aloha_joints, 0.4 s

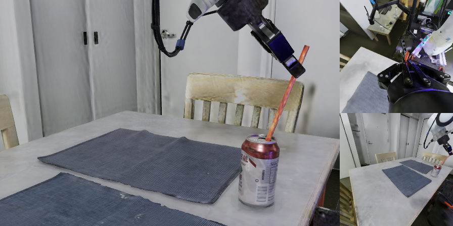R joints -5 -10 -6 -144 -26 98 -24, 263 -160 247, -61 -31 -73, -42 91 -5, 8. Camera 130 499 323, 48 -84 -23, -87 -50 0
[-0.083, -0.176, -0.108, -2.513, -0.452, 1.712, -0.411, 0.09]

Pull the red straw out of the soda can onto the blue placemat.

[-0.091, -0.385, -0.121, -2.497, -0.464, 1.528, -0.524, 0.00]
